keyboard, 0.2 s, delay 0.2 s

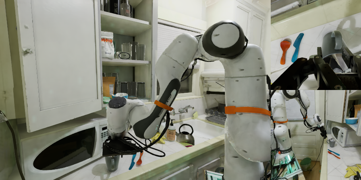R -93 403 643, -7 90 43, -99 -1 -14, 42. Camera 541, 0 10 100, 100 0 0

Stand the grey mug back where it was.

> a2 f5 s2 i1 q1
